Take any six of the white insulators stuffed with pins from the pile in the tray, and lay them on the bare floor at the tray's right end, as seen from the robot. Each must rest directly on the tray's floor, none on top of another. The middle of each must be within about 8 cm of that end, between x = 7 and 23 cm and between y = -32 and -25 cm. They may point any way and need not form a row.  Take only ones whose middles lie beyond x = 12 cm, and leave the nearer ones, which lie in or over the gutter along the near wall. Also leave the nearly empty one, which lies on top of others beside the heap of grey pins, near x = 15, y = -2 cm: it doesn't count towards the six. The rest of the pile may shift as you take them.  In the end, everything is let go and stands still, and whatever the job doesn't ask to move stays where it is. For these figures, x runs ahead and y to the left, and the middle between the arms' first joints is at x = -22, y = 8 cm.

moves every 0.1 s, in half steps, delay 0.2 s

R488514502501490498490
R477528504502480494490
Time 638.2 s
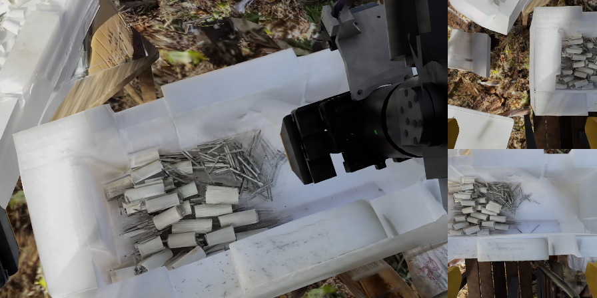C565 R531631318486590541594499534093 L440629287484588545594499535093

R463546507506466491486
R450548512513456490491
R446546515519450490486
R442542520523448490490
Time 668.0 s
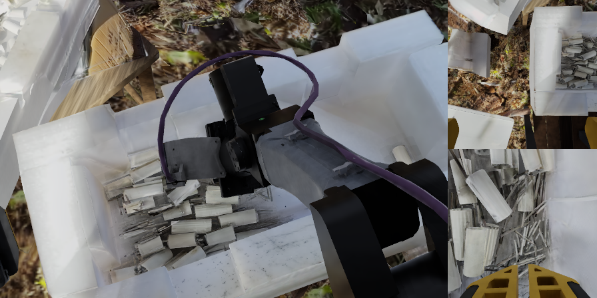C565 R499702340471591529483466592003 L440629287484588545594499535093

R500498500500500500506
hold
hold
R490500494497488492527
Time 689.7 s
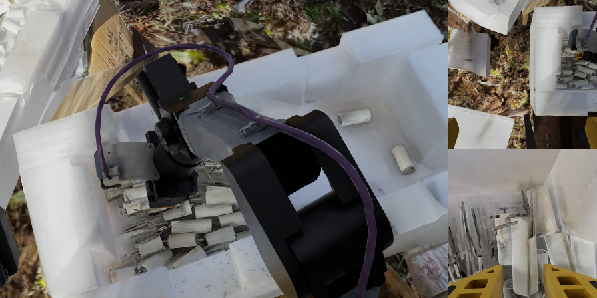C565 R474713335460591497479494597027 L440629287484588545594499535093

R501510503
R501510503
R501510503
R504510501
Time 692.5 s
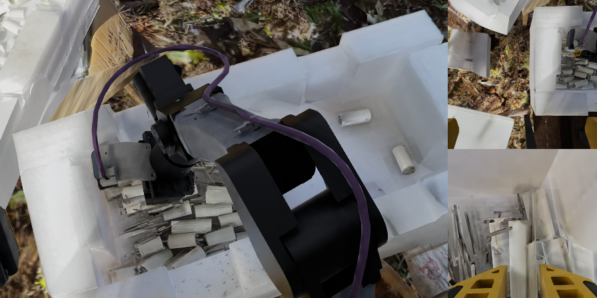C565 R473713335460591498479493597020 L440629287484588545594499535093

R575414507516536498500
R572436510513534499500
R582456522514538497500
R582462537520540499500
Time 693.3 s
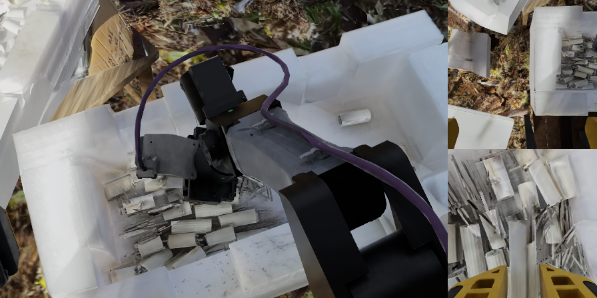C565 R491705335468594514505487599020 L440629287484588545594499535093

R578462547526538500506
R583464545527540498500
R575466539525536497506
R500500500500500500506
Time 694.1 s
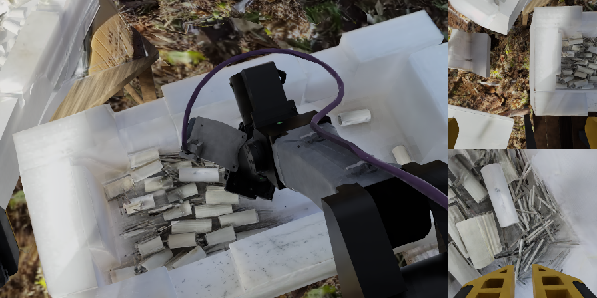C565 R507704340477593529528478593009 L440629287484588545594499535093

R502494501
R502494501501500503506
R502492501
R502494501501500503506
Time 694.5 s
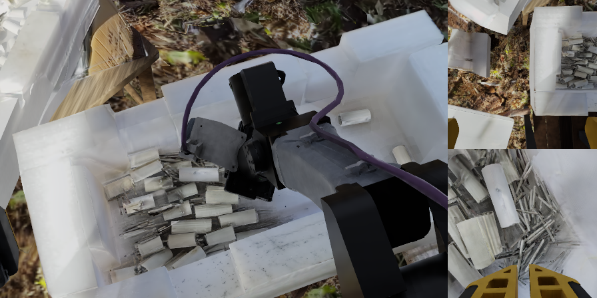C565 R506705339477593529528478593004 L440629287484588545594499535093

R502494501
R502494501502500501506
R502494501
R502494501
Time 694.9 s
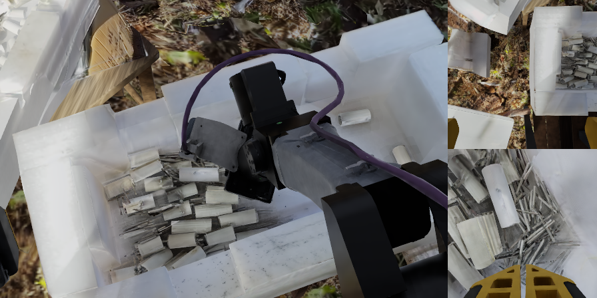C565 R507705339477593529528478593000 L440629287484588545594499535093

R502494501
R491494501497498503529
R478494500494496504529
R459494501487494506516
R444496501480494507500
R436508498475492507500
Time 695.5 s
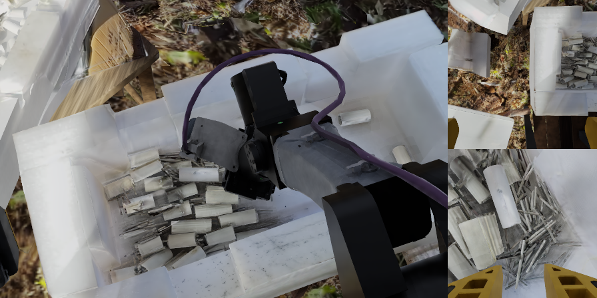C565 R506704340475593528528479594028 L440629287484588545594499535093

R440526484471492508500
R450532475470494505500
R467526476475498503500
R473526482483500500500
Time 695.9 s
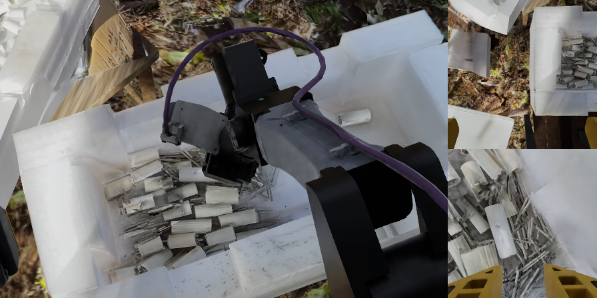C565 R499702343470592524526483595028 L440629287484588545594499535093

R477526487487500499500
R477532488488500497500
R477532493490500498500
R479524494492500499500
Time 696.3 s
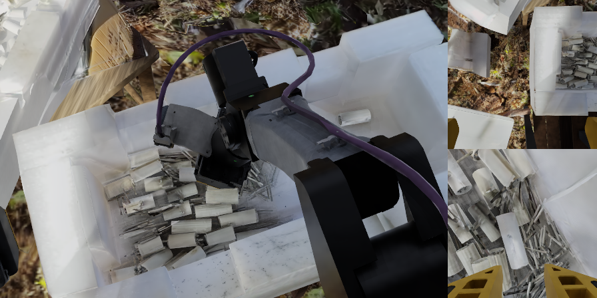C565 R496705341468593518525490596028 L440629287484588545594499535093

R479524498492500499500
R480524501
R480526501
R481522499
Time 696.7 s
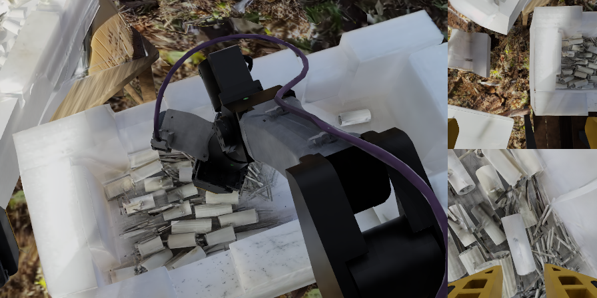C565 R495707341469594516525492596028 L440629287484588545594499535093

R480514501
R480512501
R480512503
R481512503
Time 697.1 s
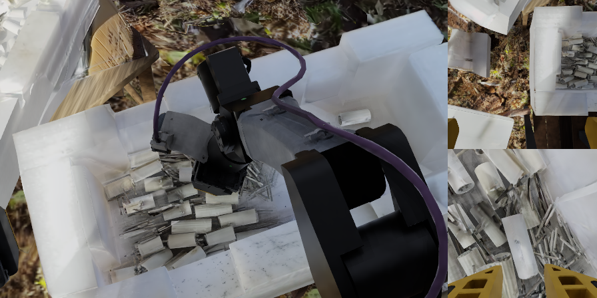C565 R495708340469594514525493597028 L440629287484588545594499535093

R485510500
R494506500
hold
hold
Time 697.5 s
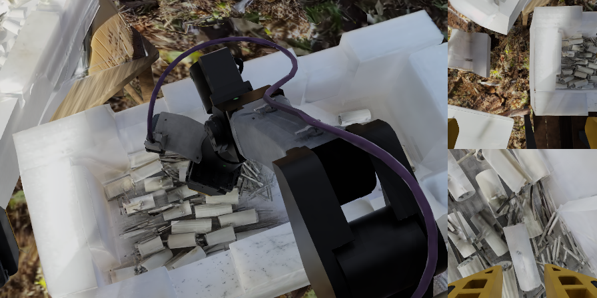C565 R493710340469594513525495597028 L440629287484588545594499535093

hold
hold
hold
R498508499
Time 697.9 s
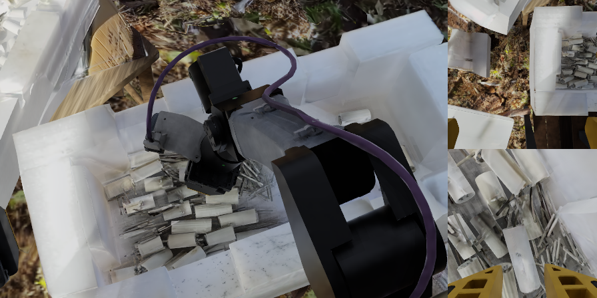C565 R492710341469594513525495597028 L440629287484588545594499535093

R496516500
R496514500
R492514503
R491510505504500500500
R493510508
R493510506
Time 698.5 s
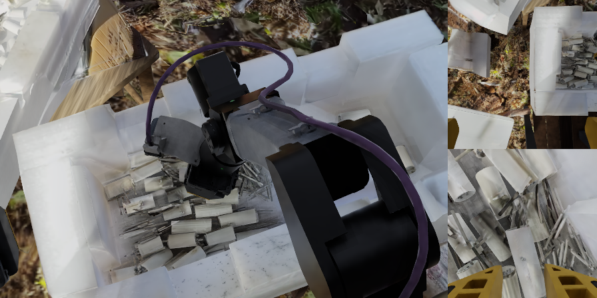C565 R492712340470595512525496597028 L440629287484588545594499535093

R497514507
R497512507
R497512507
R498508506
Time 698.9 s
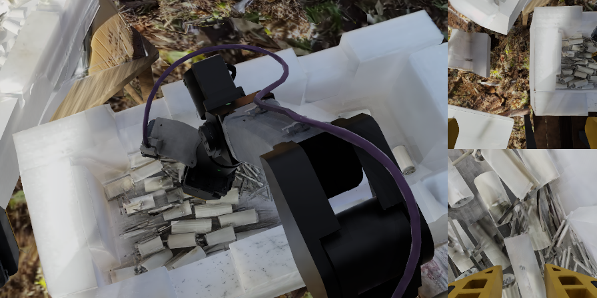C565 R491714340469594512525496597028 L440629287484588545594499535093

R500504506
R500504504
R500504504
R500504504
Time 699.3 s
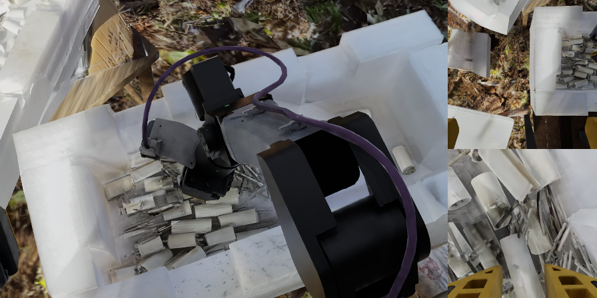C565 R490715340469594512525496597028 L440629287484588545594499535093

R503504503
R504504501
R504502500
R504502500
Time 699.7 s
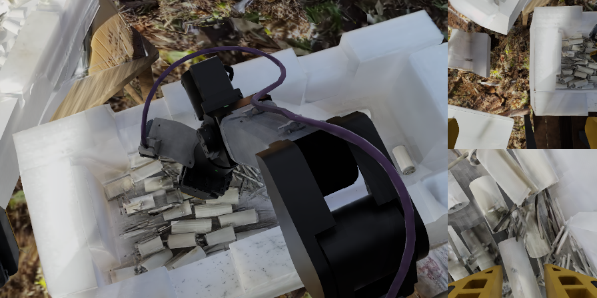C565 R490715341469594513525495597028 L440629287484588545594499535093

R504502500
R504502500
R504502500
R505502498
R506502496496496499506
R507500494494492500506
R511502489490488498500
R512502487486484497500
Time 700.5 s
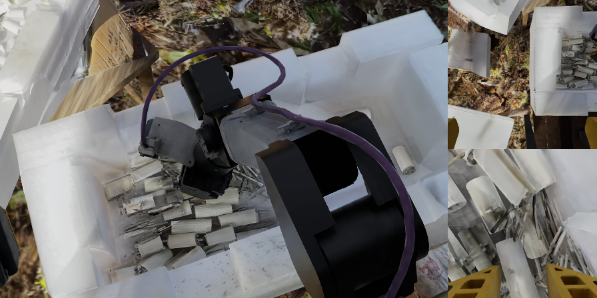C565 R490715342469594514525494597032 L440629287484588545594499535093

R510504485486482498500
R513504484485484500500
R513506484485486500500
R516508483485488500500
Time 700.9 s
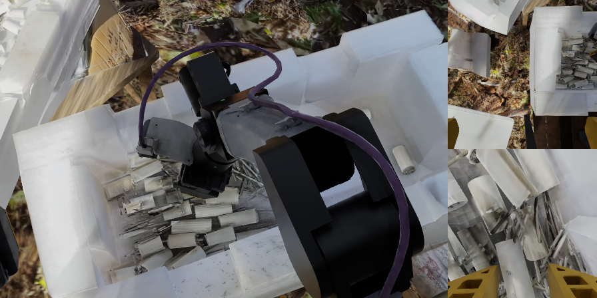C565 R490715342470595511520495598034 L440629287484588545594499535093

R516508483485490500500
R516508483487494499500
R516508483487494499500
R516508483487496499500
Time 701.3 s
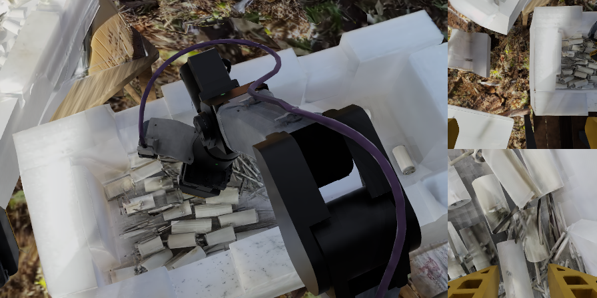C565 R490715342469595508516497599034 L440629287484588545594499535093

R516508483487496499500
R516508483487496499500
R516508483490496498500
R513506484492498499500
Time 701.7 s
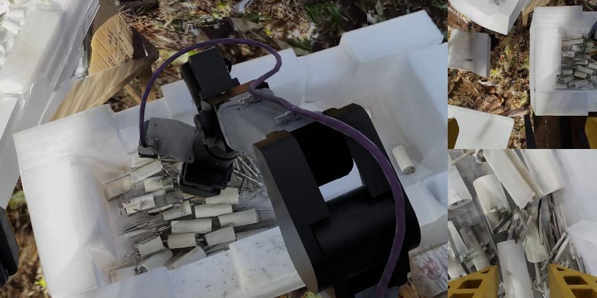C565 R490715342469595507515498599034 L440629287484588545594499535093

R503500488
R503500488
R504500491
R504500491
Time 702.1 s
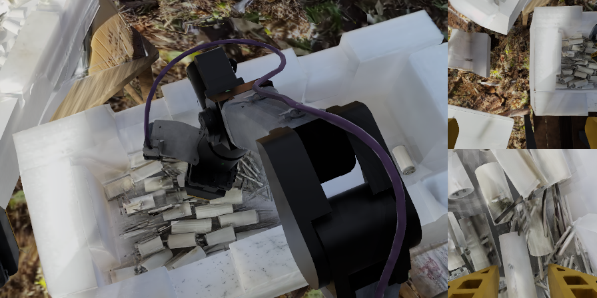C565 R491716341469595504514500599034 L440629287484588545594499535093

R504500491
R503500493
R503500493
R503500493
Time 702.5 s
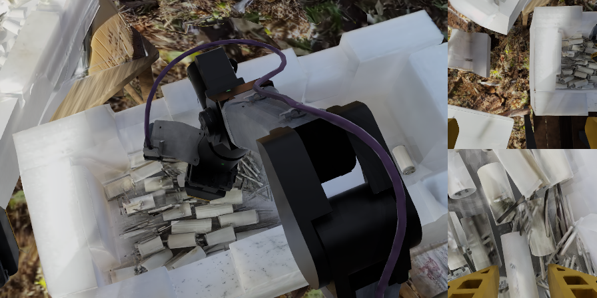C565 R491716341468595504513501599034 L440629287484588545594499535093

R503500493
R502500494
R504500495
R504500495
R504500495
R504500495
R504500495
R503500497
R503500497
R503500497
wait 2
R498498510
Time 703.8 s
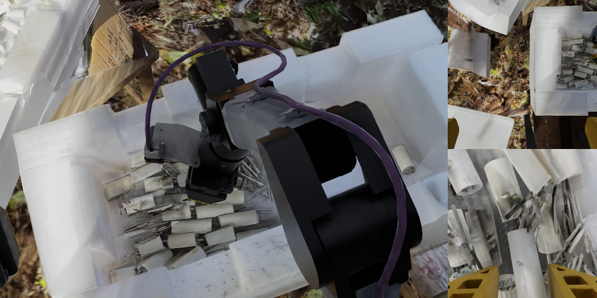C565 R492716339469595501514503599034 L440629287484588545594499535093

R496498509
R498498510504500500493
R497498512504500500493
R497498512504500501486
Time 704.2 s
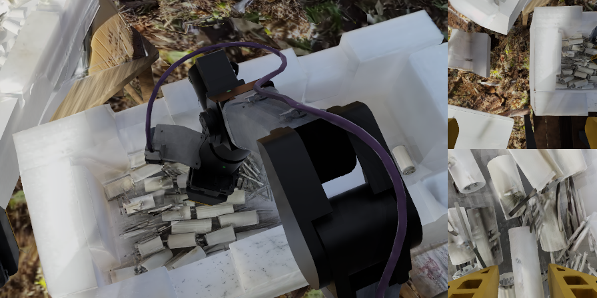C565 R492716339469595501514504599032 L440629287484588545594499535093

R495498513504500501486
R491490516507500503487
R490482520509500506488
R490474520509500506493
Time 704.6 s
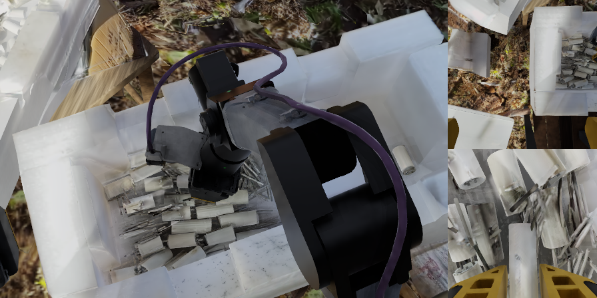C565 R492717338471596500514504599021 L440629287484588545594499535093

R489466517509500506493
R489456517509500506493
R489444517509500506490
R494426521515506506490
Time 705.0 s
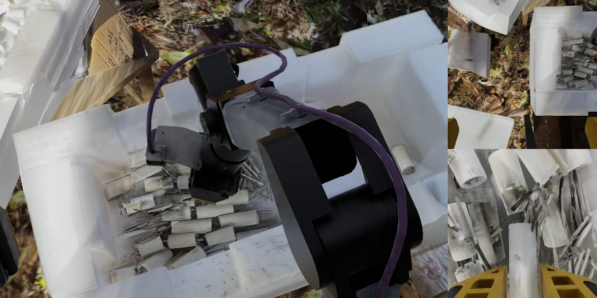C565 R493717338471596500514505599020 L440629287484588545594499535093

R500410526521512506490
R525402534531522504490
R549404544538532502490
R567424553539538501490
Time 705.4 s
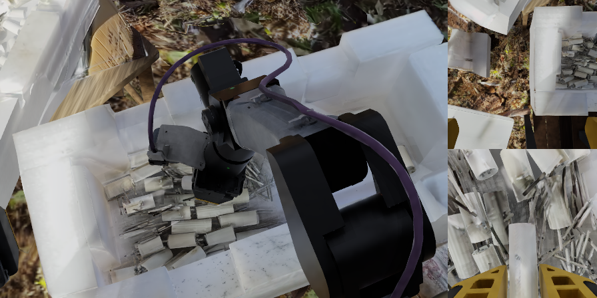C565 R495711336474596501517504598020 L440629287484588545594499535093

R570440567543538500490
R550454574542530502490
R547458582546530504490
R550456589550530503490
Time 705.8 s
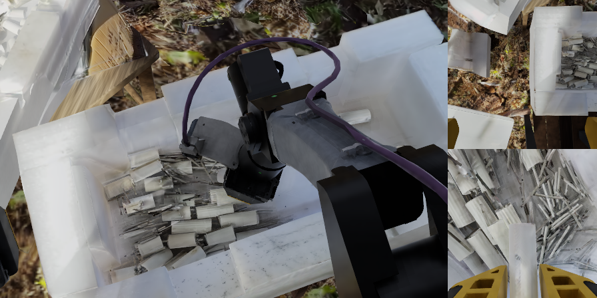C565 R509705334481598511535496594021 L440629287484588545594499535093

R543452591550526503490
R550448596553528502490
R555446600556530501490
R550446596553526502490
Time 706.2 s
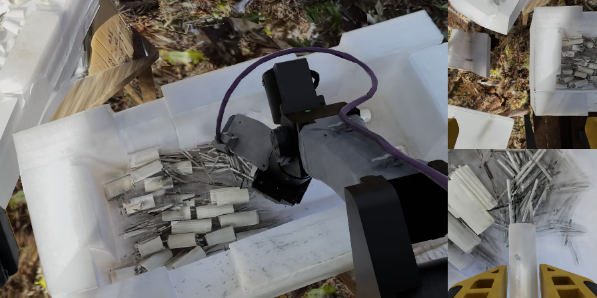C565 R520706336488597521548487587021 L440629287484588545594499535093

R555444598556528501490
R560440602558530500490
R553440597556526499490
R560436602557528497490
